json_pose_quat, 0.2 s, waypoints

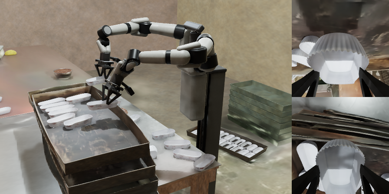R 478 -159 375, 15 8 -99, -33 94 3, 59. L 543 190 357, 52 11 -85, -12 99 5, 57. Camera 858 1644 914, -31 -89 -34, -94 33 0
{"right": {"position": [0.478, -0.159, 0.375], "rotation": [0.080, -0.167, 0.982, 0.027], "gripper": 0.059}, "left": {"position": [0.543, 0.190, 0.357], "rotation": [0.271, -0.051, 0.960, 0.042], "gripper": 0.057}}

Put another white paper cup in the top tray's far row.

{"right": {"position": [0.505, -0.153, 0.362], "rotation": [0.085, -0.136, 0.987, 0.024], "gripper": 0.057}, "left": {"position": [0.574, 0.198, 0.345], "rotation": [0.274, -0.054, 0.960, 0.033], "gripper": 0.056}}
